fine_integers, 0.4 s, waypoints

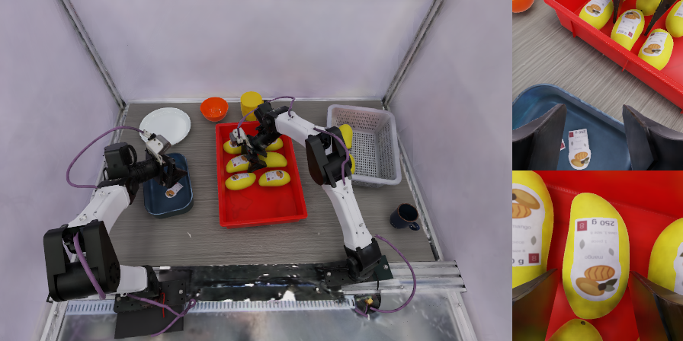R 423 -10 32, -19 73 -65, 97 25 0, 70. L 355 211 152, 57 -73 -37, -78 -62 1, 58. Camera -162 21 923, 52 -6 -85, -11 -99 0
42340,-1046,3153,-14572,-18766,-6640,6955,35461,21073,15242,20357,-9735,13677,5768

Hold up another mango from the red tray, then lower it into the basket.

42480,-847,3599,-14467,-18769,-6829,7080,35459,21073,15241,20356,-9735,13676,5810
